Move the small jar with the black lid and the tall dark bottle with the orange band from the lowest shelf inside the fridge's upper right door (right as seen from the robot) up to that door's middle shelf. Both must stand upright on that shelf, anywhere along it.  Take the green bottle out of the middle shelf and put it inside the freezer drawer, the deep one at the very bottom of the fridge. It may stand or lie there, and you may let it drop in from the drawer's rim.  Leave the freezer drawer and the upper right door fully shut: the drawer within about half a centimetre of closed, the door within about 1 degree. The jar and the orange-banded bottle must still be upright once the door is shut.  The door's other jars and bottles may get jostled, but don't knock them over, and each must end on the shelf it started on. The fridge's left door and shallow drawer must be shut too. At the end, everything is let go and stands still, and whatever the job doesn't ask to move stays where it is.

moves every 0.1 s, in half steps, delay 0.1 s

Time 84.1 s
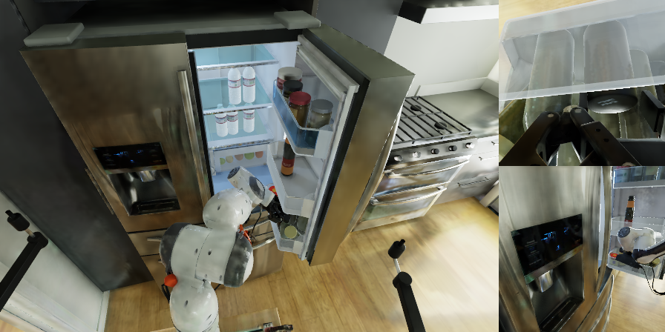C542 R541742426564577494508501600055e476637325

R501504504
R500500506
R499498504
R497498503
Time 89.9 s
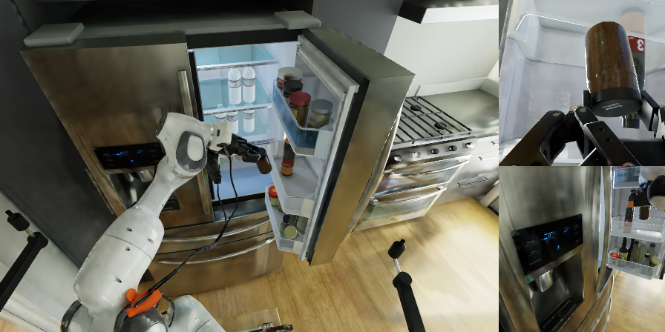C542 R511641420579554530460507592048e435641287

hold
hold
hold
hold
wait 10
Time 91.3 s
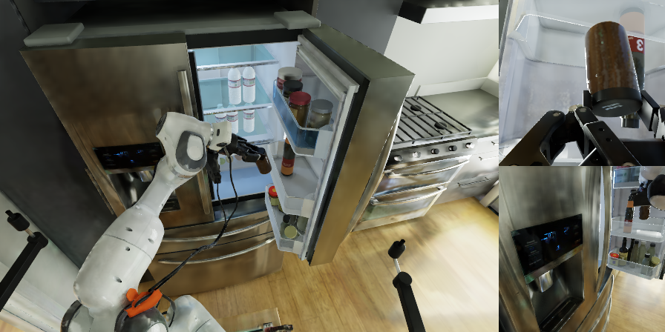C542 R510641419579554530460507592048e435641287

hold
hold
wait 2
R530498507507512499490
R561498513513524499490
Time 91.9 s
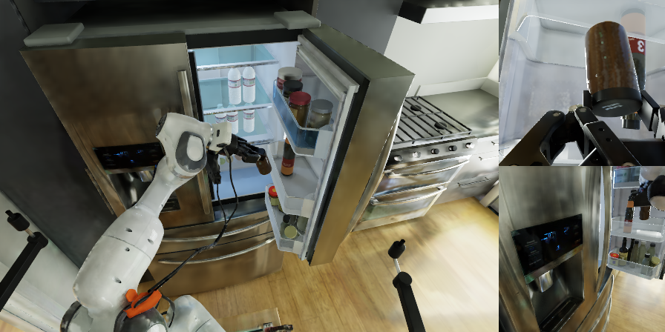C542 R511641419579554529461507592048e435641288

R567498515513526499490
R582498525511526497490
R589496532513526499490
R572490532510520499490
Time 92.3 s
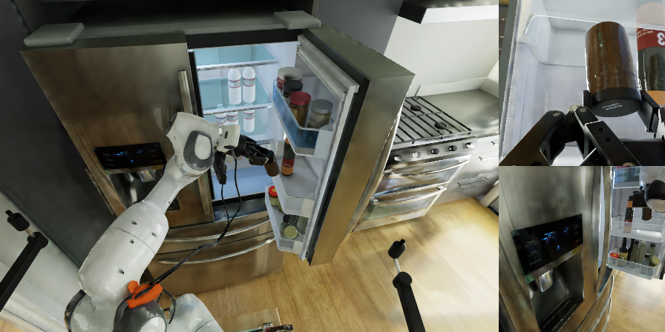C542 R521643418582553521473503596048e435640293

R575496535507516501490
R578502535507512504490
R578520532506514508490
R578536532506514511490
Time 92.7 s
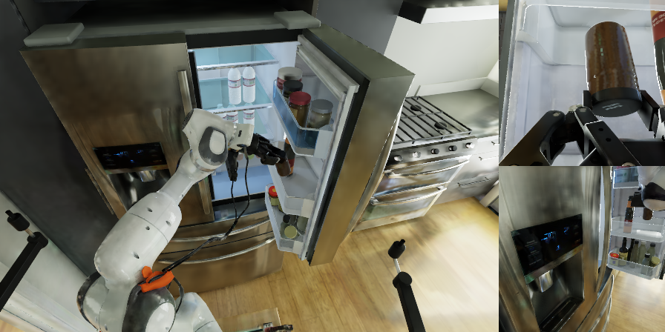C542 R531645420582555516480500598048e439638299

R568548531503514514490
R557556528501514516490
R544558524501512516490
R531558520501512518490
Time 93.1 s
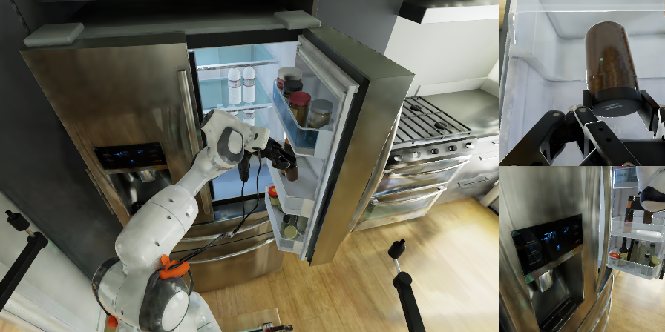C542 R540655422578561511486499599048e445636304

R523558517501512518490
R517558514500512520490
R514556514500512520490
R513556513499512518490
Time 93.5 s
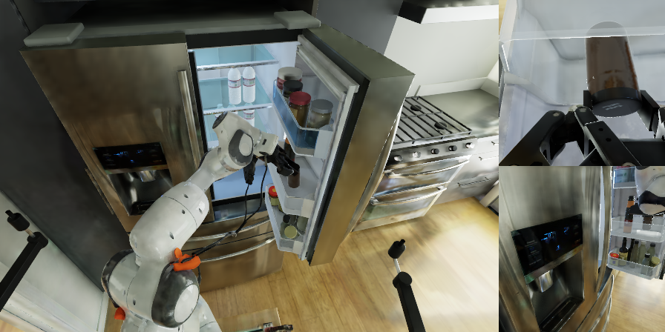C542 R543664422573568507491499600048e449635307

R511552514500512517490
R509550514501512516490
R504542516501510513490
R503536514500508511490
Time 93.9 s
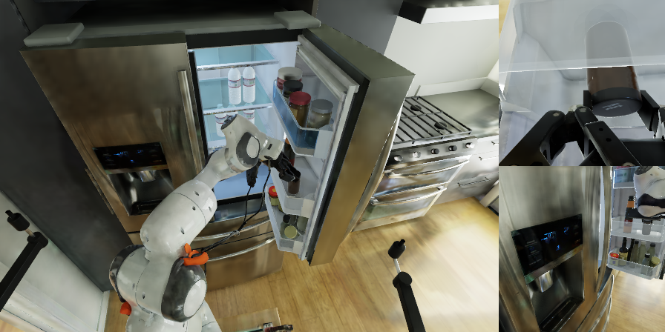C542 R545672421569573503496500600048e452634309

R500522514500506508490
R500510514503504506490
R499504513501504504490
R499504513
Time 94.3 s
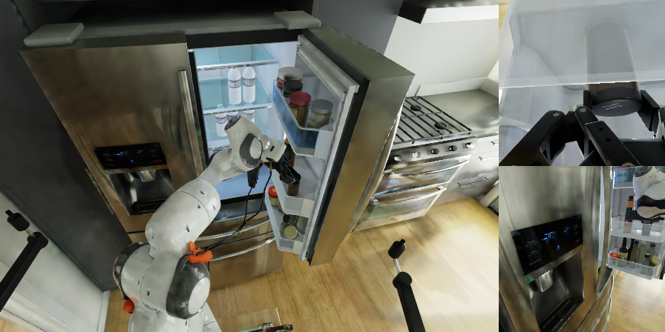C542 R545674422567574502496500600048e454634310

R499504513501504504528
R499504513501504504528
R499504513503504503528
R499506510501502501521
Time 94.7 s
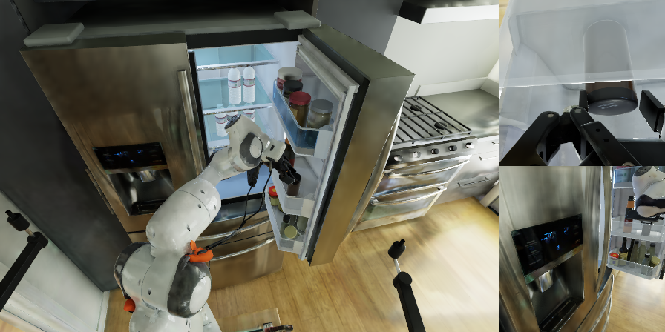C542 R545674423567574502498500600064e454634311

R487492504500500503512
R475474500
R459450499
R446434497
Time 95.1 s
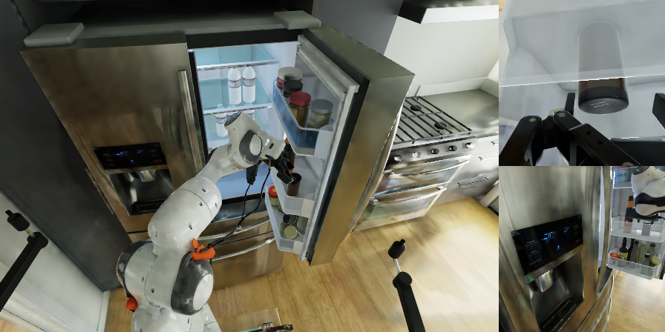C542 R543671424566575502499499600076e455634311

R429416495
R415402492499494499500
R434426490497494497500
R459454490497494497500
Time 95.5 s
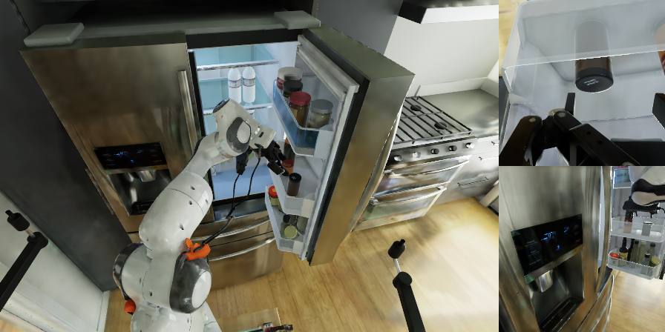C542 R532659424566575502499498600076e453634311

R484484490496494499500
R499500490496496501500
R501502490496496501500
R503502492
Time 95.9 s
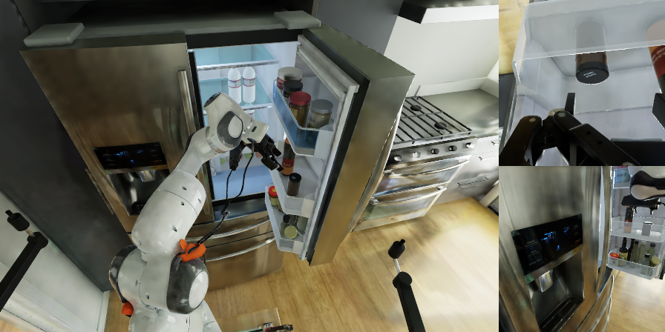C542 R530657424566575502498498600076e452635310

R503500492
R501500493
R500500494
R497500497
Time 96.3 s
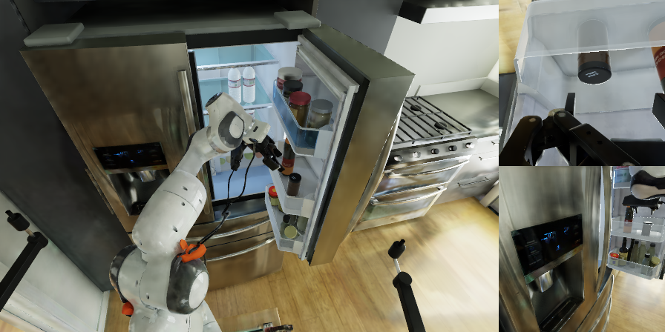C542 R531657423565576502497500600076e452635310

R497500497
R497500497
hold
hold
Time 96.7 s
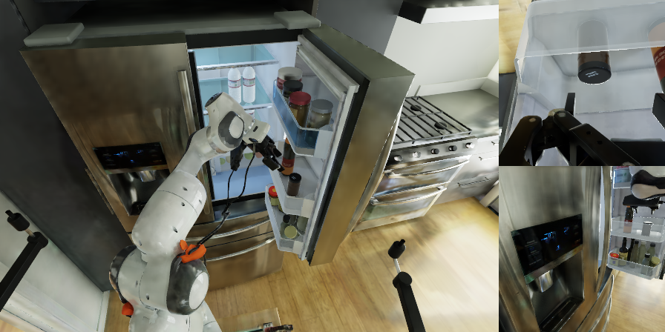C542 R530657423565576502497500600076e452635310

hold
hold
hold
hold
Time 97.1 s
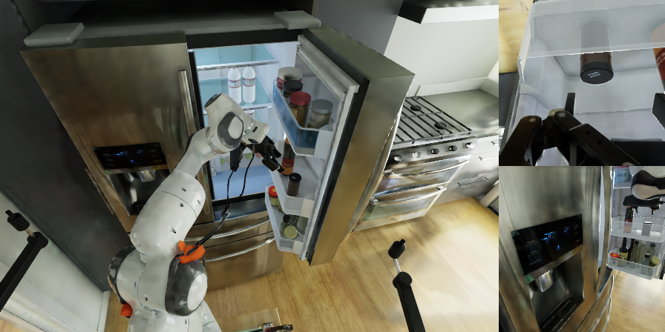C542 R530657423566575502497500600076e452635310

hold
hold
hold
hold
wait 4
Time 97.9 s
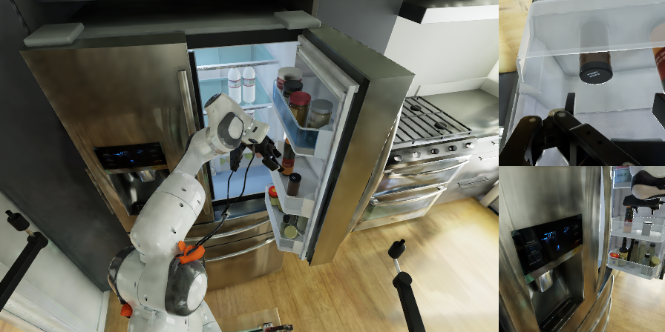C542 R530657423566575503497500600076e451635309

hold
R508508483501484499482
R514516466500466497482
R521522445499454496467
R520526426499450493477
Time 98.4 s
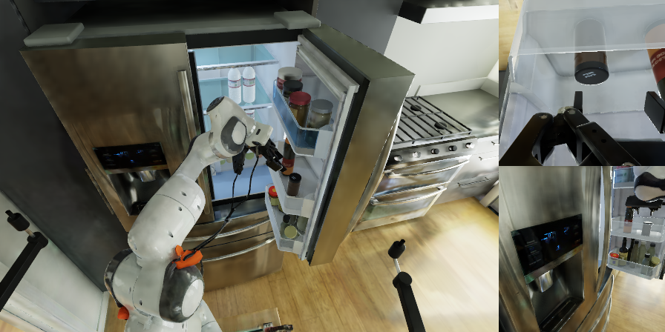C542 R533658422564576512484498599055e448635304

R514528421499446493467
R511532421499444493477
R511540426497444494467
R511546432497444494477
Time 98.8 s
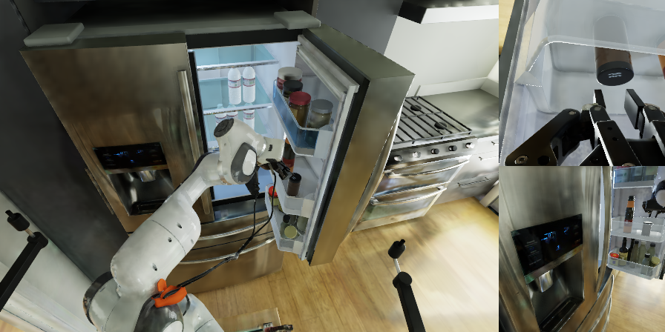C542 R538661412561574530458498591019e443637290

R517564460497454497481
R523578486496462499491
R516566504496476499500
R506560517494482500500
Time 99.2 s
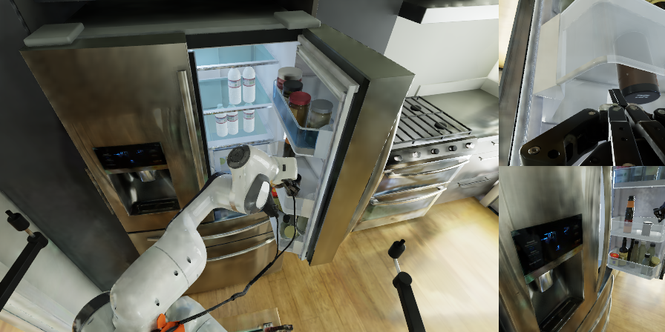C542 R542670406555573541442498581000e443639281

R499554524494486500500
R486538523496488501500
R479526516497490500500
R469512511497492500500
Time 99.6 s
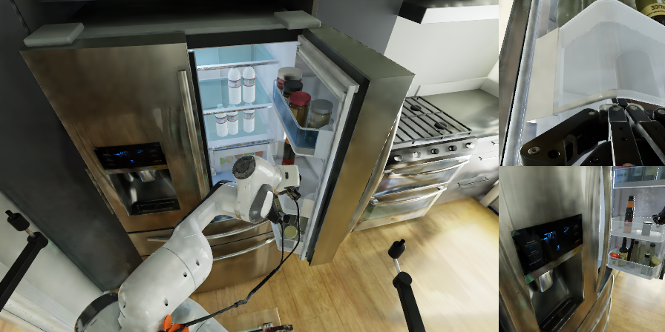C542 R542675407553574543438498579000e444639280

R460508509496494499500
R448508510496498499500
R435510514494502500500
R414514521496510501500
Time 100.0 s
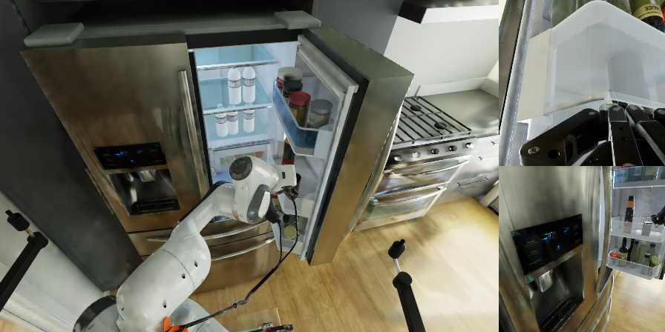C542 R538674409553572545437498578000e443640280

R400518527494516503500
R414522519492514503500
R410524523490516501500
R411522527489518503500
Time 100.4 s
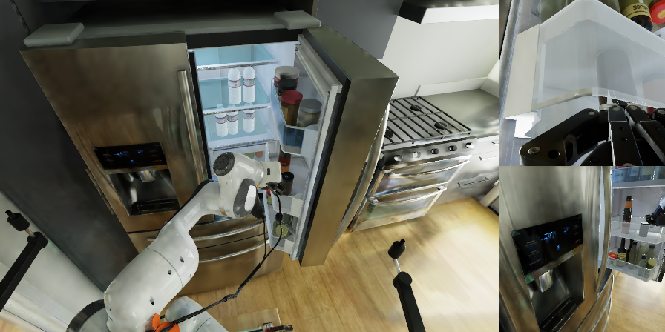C542 R527674413554572544440496580000e439641280

R408522530487522501500
R432520520487520501500
R431520527487520499500
R431518536489522500500
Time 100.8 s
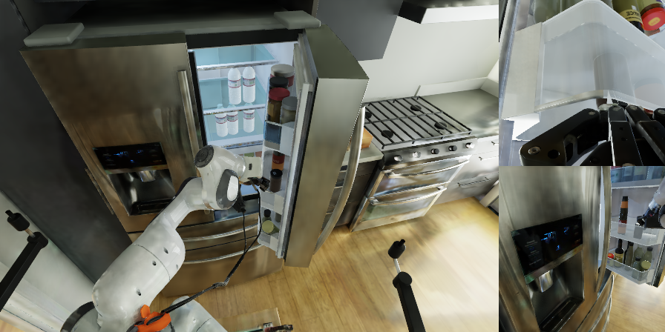C542 R515675418556572540446495584000e436642282

R432514540489522500500
R434514547489522500500
R435514551489520500500
R439514550489518500500
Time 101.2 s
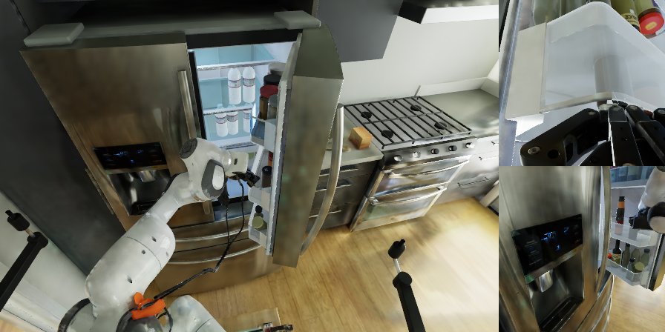C542 R506675423560573535454496589000e434641286

R444514548490518501500
R448484530490508501500
R449454511490498501500
R455410483490486501500
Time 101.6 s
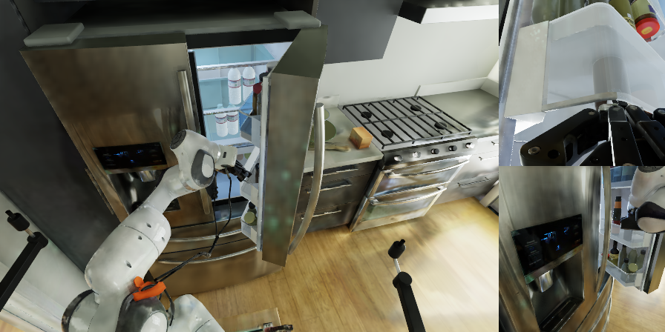C542 R499674428560573531457497590000e435640289

R457376461492476503500
R470400462492480503500
R482438470492486503500
R487478484490494501500
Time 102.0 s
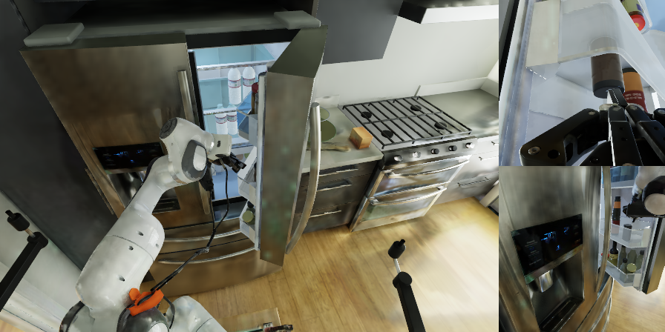C542 R495658423557573537448497586000e436641286

R491500494490498501500
R494504497490500501500
R493504499493500501500
R493500501493498501500
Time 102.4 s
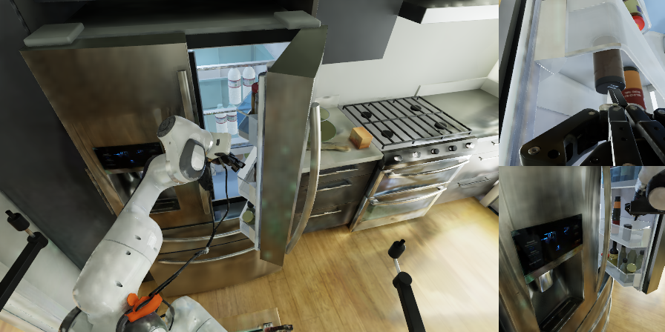C542 R494658422556574536448498585000e436641285

R493498504
R496498504
R499498504
hold
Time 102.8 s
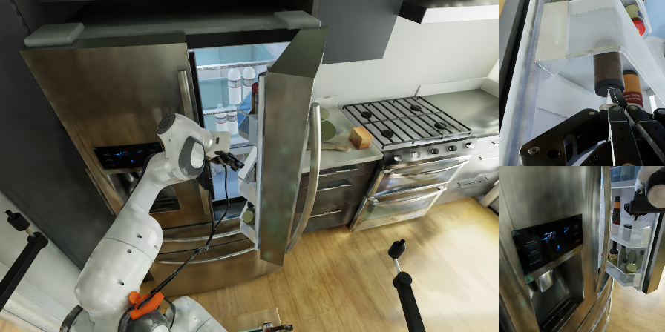C542 R494658423556575535447500585000e436640285

hold
hold
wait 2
R503502469500494500500
R504504439499486501500
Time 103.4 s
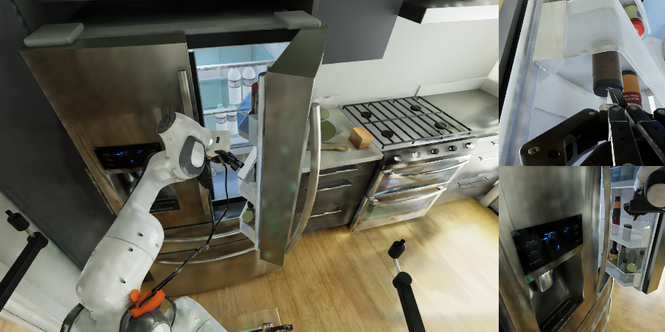C542 R494658423555576535446500584000e437641284

R505506409499480504500
R505508412500482503500
R505512401500482503500
R505518398500480503500
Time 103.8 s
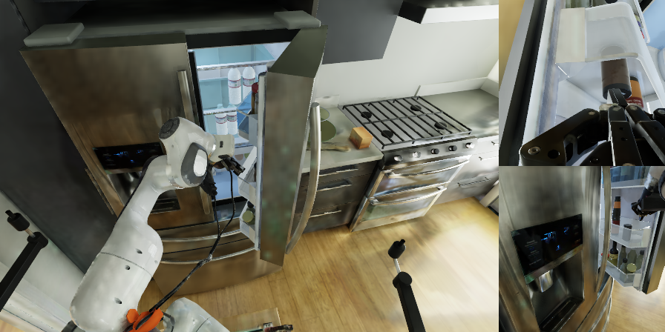C542 R494657413551577538439501579000e437643276

R510522391499476504500
R508520409499480504500
R518522411500480506500
R528524412501478504500
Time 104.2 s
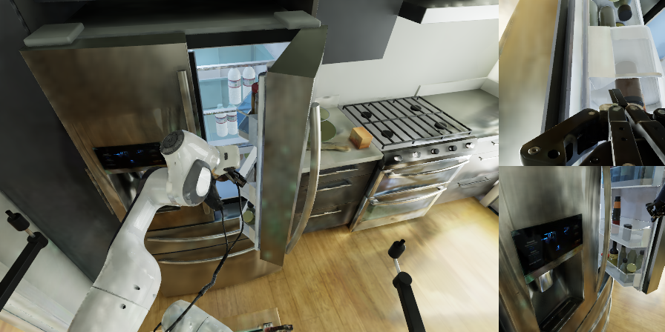C542 R496658400545579541431501573000e437648265

R539528409500476506500
R532526425501480504500
R542528432501480504500
R552528439501480501500
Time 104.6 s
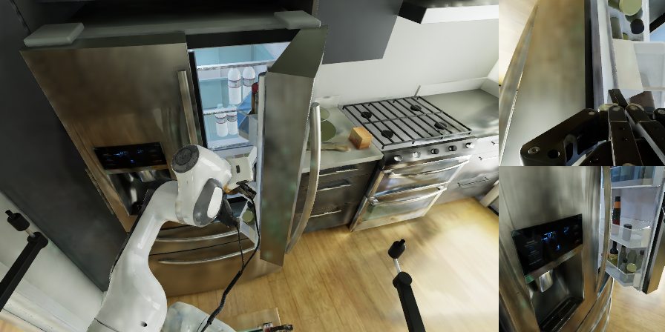C542 R502659389540580545424501565000e440653256

R566530439500478503500
R555528450501482501500
R561528459503482500500
R568528463503482500500
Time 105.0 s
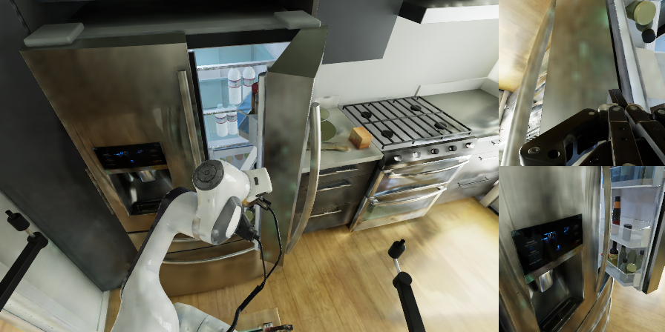C542 R511661382534581548419500558000e443656251

R582528463503482497500
R571524472503486497500
R573522477504486496500
R576522480506484494500
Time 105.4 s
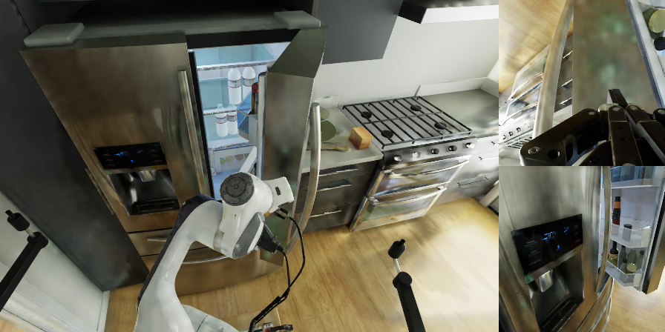C542 R521663376529582549414499552000e446657249

R588522477506482494500
R573522483504486496500
R578522493508486494500
R585520500510484493500
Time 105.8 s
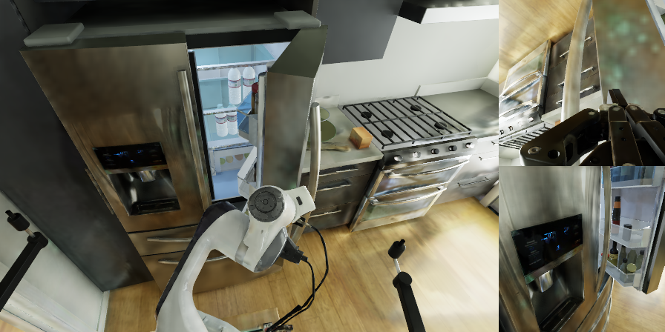C542 R532666371525581552411498545000e450657247

R596520503511482491500
R581520507510486493500
R584520524514486491500
R585520539520486489500
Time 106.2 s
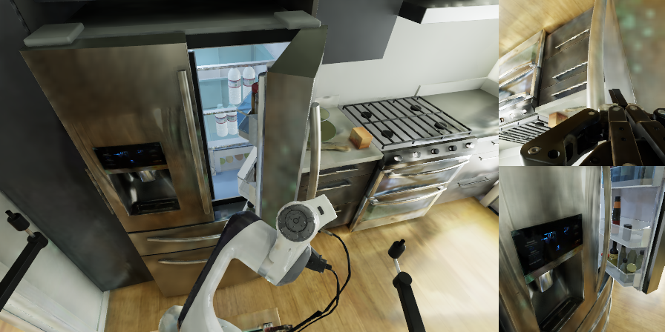C542 R543668370522578559408498538000e456658245

R593524551524486487500
R575524544520490489500
R568528556523488489500
R562530568527488487500
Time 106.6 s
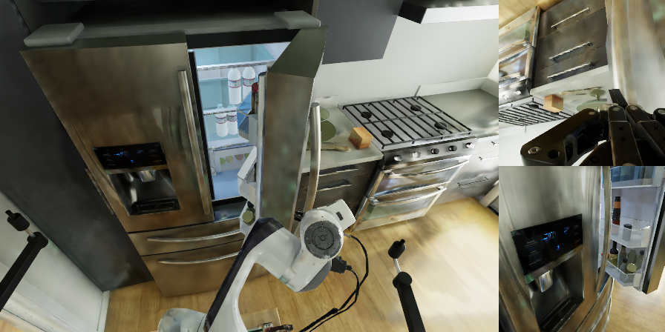C542 R555669374521570568405498532000e464657245

R550528563525488489500
R516528552518492493500
R485520541511496494500
R469514528507498496500
